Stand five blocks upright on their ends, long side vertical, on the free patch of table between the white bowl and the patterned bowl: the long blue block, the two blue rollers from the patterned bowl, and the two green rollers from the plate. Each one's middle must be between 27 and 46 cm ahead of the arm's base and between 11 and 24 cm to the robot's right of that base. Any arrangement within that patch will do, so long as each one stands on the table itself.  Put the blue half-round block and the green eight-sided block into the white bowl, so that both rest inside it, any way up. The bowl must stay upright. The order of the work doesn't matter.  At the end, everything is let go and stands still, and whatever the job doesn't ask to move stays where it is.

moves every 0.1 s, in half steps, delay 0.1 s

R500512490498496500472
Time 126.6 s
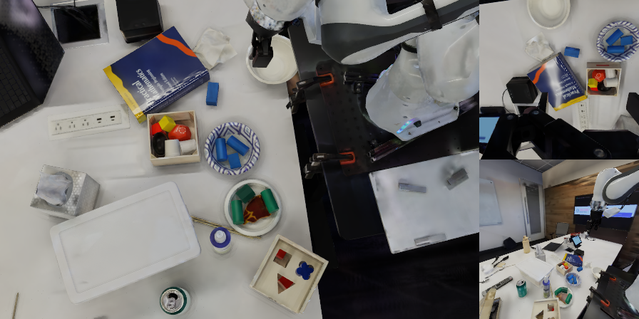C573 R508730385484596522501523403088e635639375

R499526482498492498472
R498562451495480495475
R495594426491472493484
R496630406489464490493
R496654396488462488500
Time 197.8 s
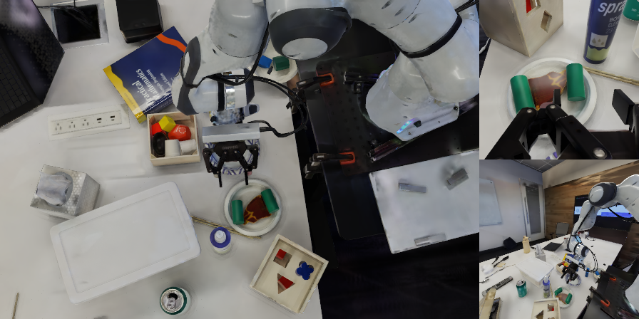C573 R498825330509557418400504492062e524672373

R515496480489494504500
R519490483494494501500
R521488485494494501500
R524490490494494499500
R523492494496494499500
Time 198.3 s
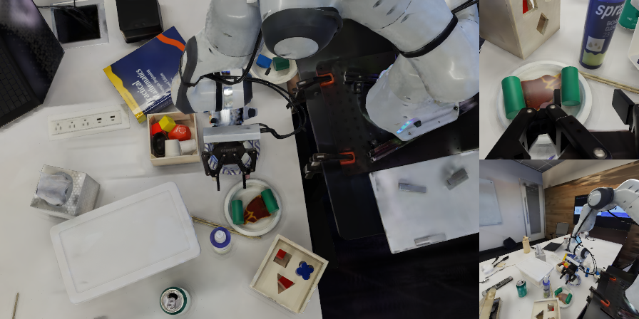C573 R497826328507553416400500491062e522676375

R523496497
R520498501
R514498502
R508498503
R504498503
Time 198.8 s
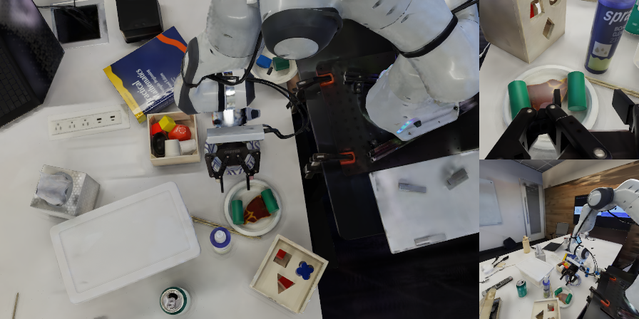C573 R499826327509551415401500490062e522676375

R502496502
R500496502
R498496502
R498496502
R496494501
R496494499
R498496500
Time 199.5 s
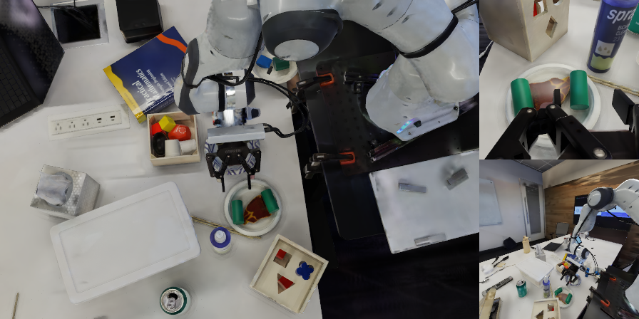C573 R500826328510552415401500489062e522676375

hold
hold
hold
hold
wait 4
R500514486500502500490
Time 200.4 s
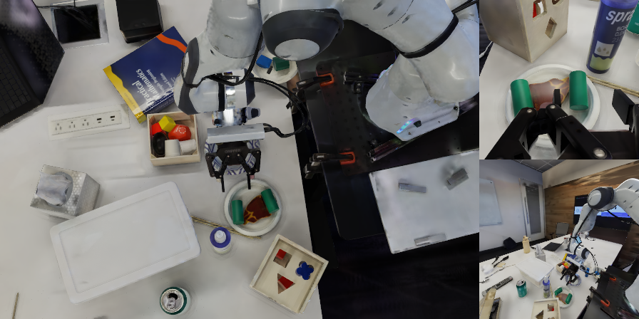C573 R500826328510552415401500489062e522675374

R500528472500502500490
R500544460502504500492
R499558453
R497570453504504501500
R495576455
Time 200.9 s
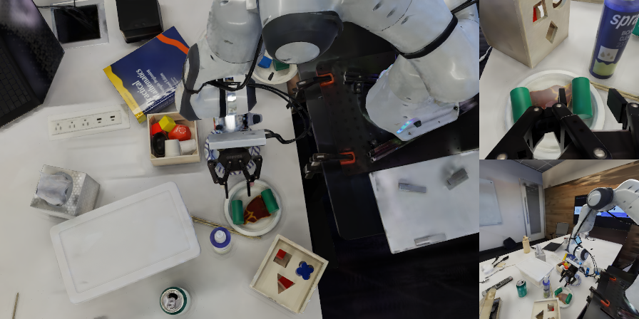C573 R501827323510551415401502490052e522677373

R492576460503502505500
R489574464503502505500
R488560476503502507500
R486550486503502507500
R485540494503502507500
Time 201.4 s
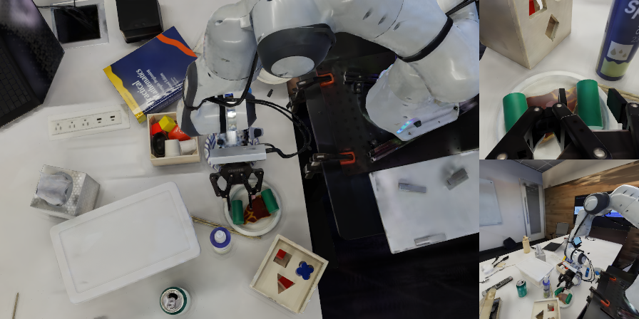C573 R502834317511551415401504490052e519683370

R486534496503504507500
R486532496503504507500
R488530496503502507500
R492526497503502507500
R494520497
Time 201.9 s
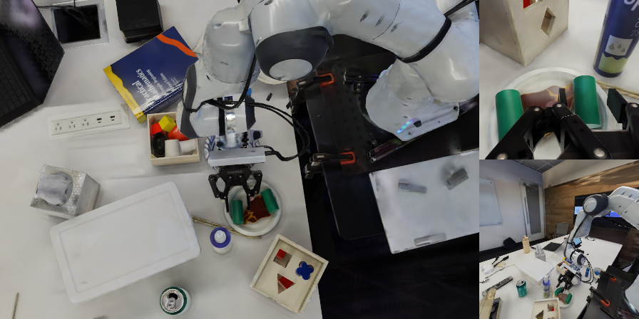C573 R501836317509552415400502491052e519685370

R496512497
hold
hold
R498494502
R500494502
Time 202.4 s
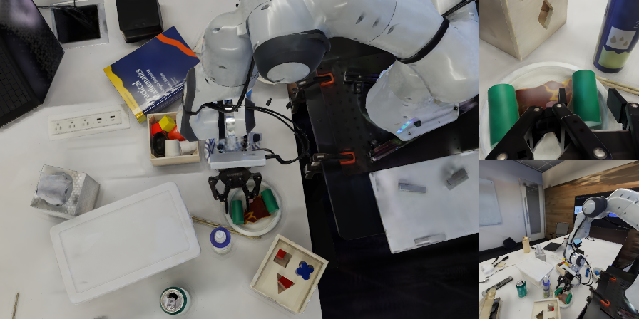C573 R501839316508553415400500491052e518687370

R502494502
R502494502
R502494502
R502494502
R502494502
R502494502
R502494500
R502494500
R502494500
R502494500
R502496498
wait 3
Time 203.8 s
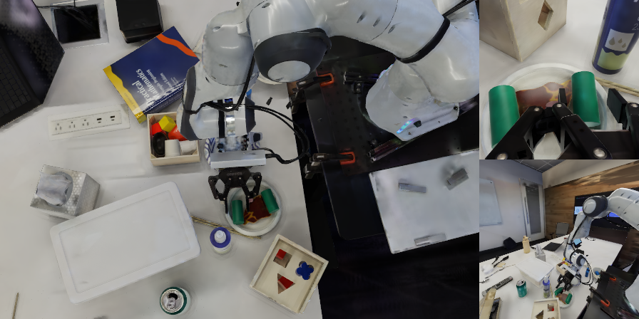C573 R501838316508553415400500491052e518687370

hold
hold
R500500502500500500460
R500500502500500500460
R500500502500500500460
R500500500500500500461
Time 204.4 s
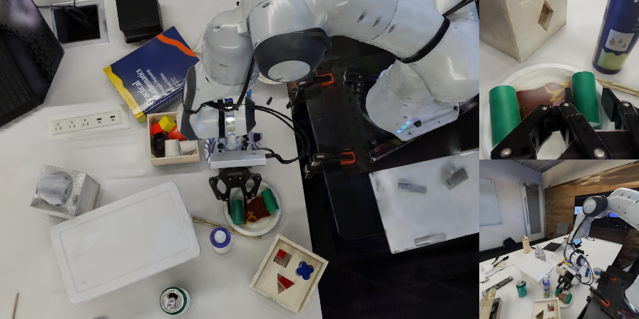C573 R501838316508553415400500491034e518686370

R500494502500498500470
R501490504500498500472
R501464518511500492472
R505438531523500483472
R510412552543500470490
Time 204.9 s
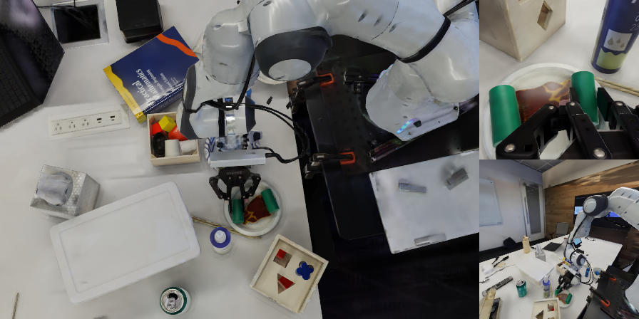C573 R500837317507554416400501492028e520684370

R516392567559498461490
R524390579570496456490
R529396584574494457490
R539412599579490458490
R545428614585488459490
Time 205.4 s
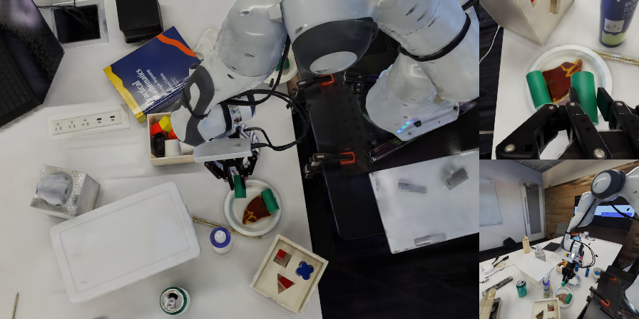C573 R502822332525577441404526494028e531664362

R548452643592484466490
R550468662599480473490
R551494676603478490490
R550512682603476504490
R545538679602478524490
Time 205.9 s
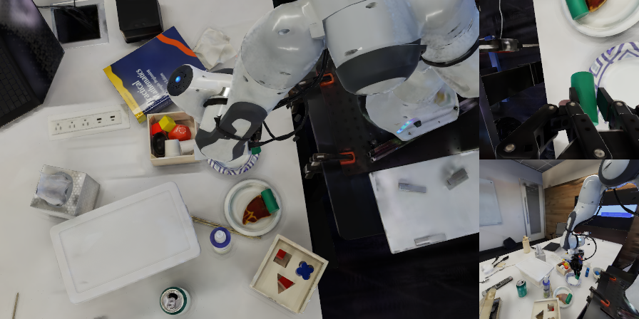C573 R511815360543590496410543503028e543656349

R539558674599478540490
R527572650593484551490
R514578630586488556490
R495564594570492547490
R477548567555494539490
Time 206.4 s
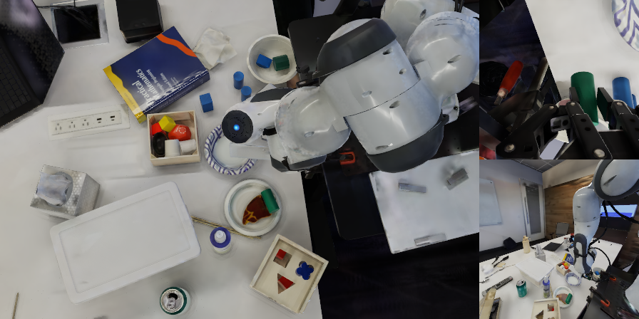C573 R521825385521586547402517513028e550667324

R465528543534498526490
R460514524520498517490
R458506512511500510490
R461500506505500507490
R465498503503500507490
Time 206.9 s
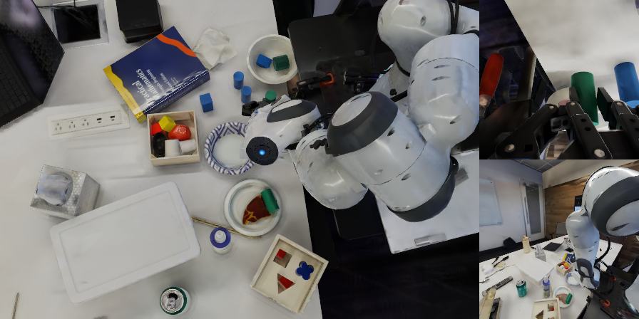C573 R522830392510578562401503512028e557684309

R469500501503500505490
R477502503
R486502502
R495502503
hold
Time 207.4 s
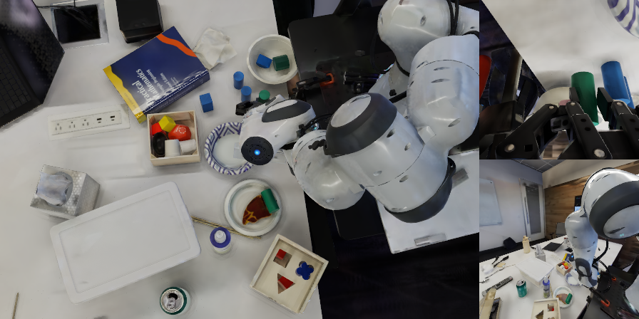C573 R517830392508578563401500512028e557685309

R504498501
R504498499
R504498499
hold
hold
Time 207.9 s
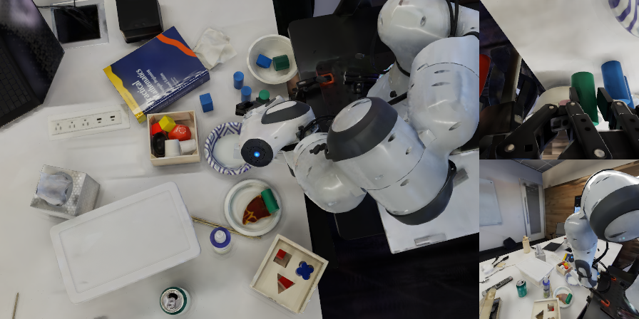C573 R518830392508577564401500512028e558686308

hold
R501508496
R499518494502502500490
R499528492
R499536492
R501540494
R502542498502500498490
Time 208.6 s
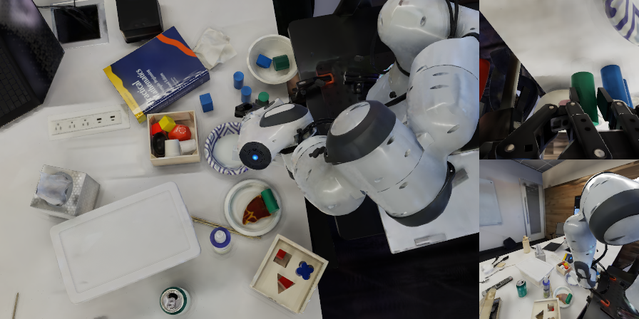C573 R517832391508576564401500513028e558688307

R502540500
R502538500
R502532498
R504524499
R504522499
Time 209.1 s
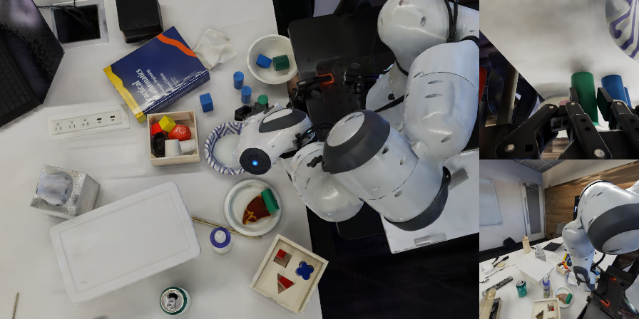C573 R517836391508575566401500513028e557692306

R506520501
R506520501
R506520501
R506520501
R500500500500500500490
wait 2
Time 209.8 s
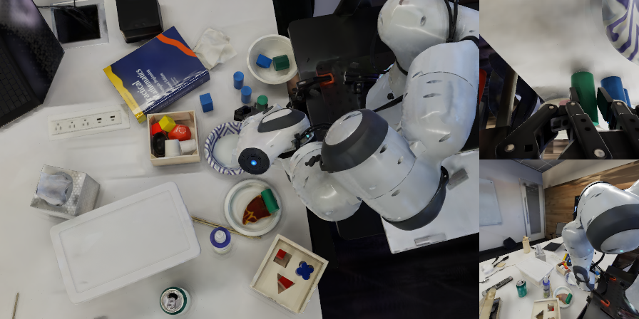C573 R517836391509575565401500513028e557693307

hold
R499494496500510500490
R499490492498522500490
R496488489498530500490
R490488486496534501490
R490488488496526501490
R492488489494518499490
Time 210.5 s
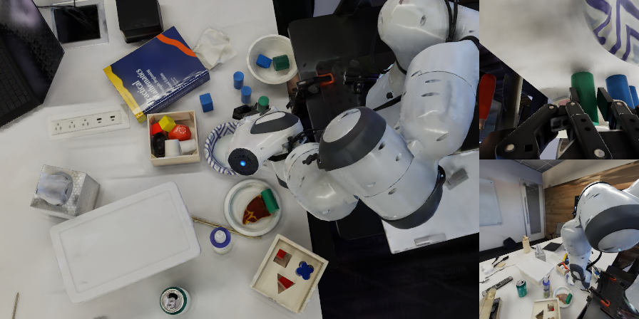C573 R517836391517574565403499526028e555692307

R498486490494510499490
R500486490494506499490
R500484490496504499490
R500484490496504499490
R500484490
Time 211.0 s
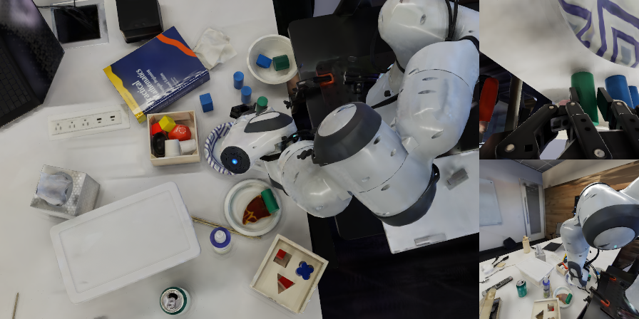C573 R516836390520575563405500530028e553692309

R501488494
R502492498
R506496503
R505498505
R503500505
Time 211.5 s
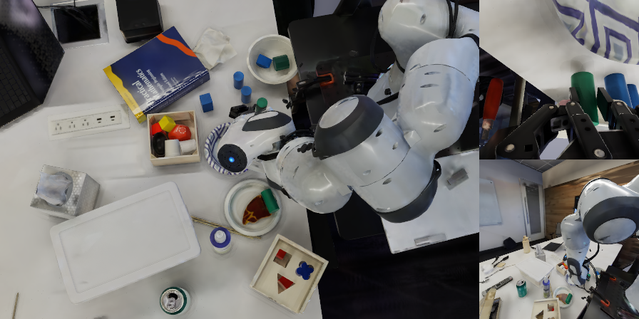C573 R516835389521576561405500533028e553689310

hold
hold
hold
hold
hold
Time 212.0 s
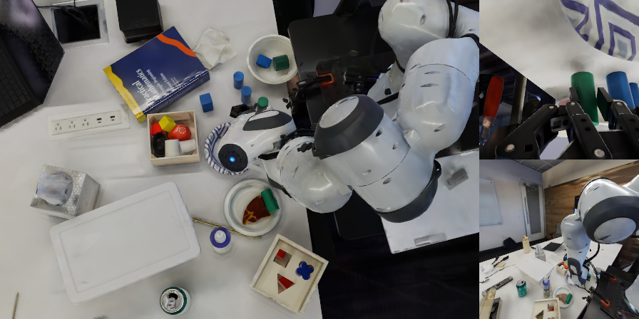C573 R517834389521576562405501532028e553689310

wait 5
R496510501
R494518501499498504490
R494524501
R495530503
R497526506
R497522508
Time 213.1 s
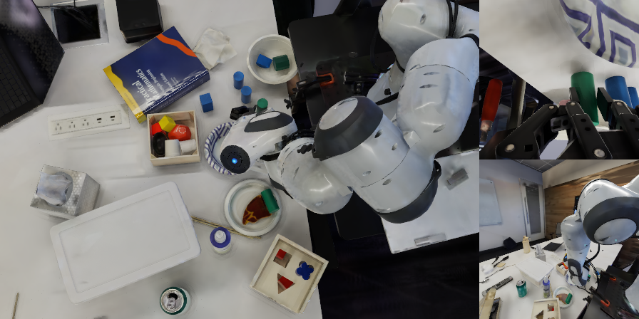C573 R516836389520576562405500530028e553689310

R495518505
R493516505
R493516503
R493516503
R495514505
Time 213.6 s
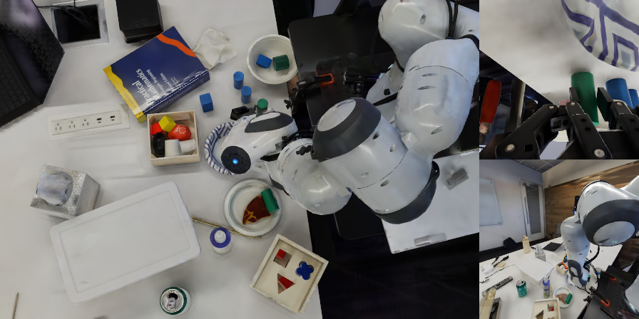C573 R516837389519576562405500530028e553691309

R497510504
R498506502
R500504500
R500504500
R500504500
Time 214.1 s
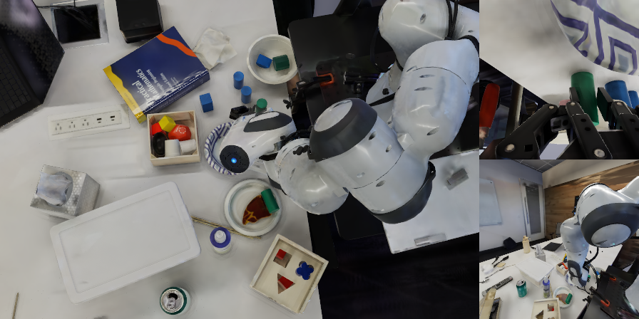C573 R516838389520576562405499531028e552692310

R500504500
R500504500
R500504500
R500504500
R500504500
R500504500
R500504500
R500504500500500500534
R500502500500500500534
R498498498500500500534
R499490496500500500525
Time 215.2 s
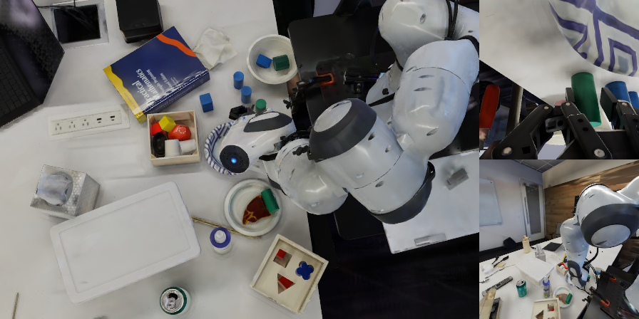C573 R516838389520576562405499531041e552692310

R499456484498500500517
R498424471498500498508
R500384437476490482500
R509352406455482465500
R523358378427478450500
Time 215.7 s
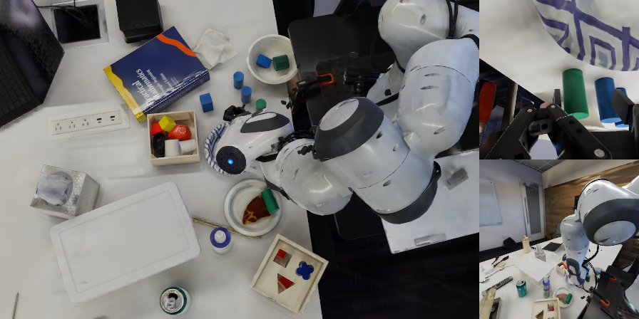C573 R512833386518578560404500529062e553687312

R535374366406480443500
R537410364389486446500
R531436365382490455500
R524460372381494473500
R518478375384494488500
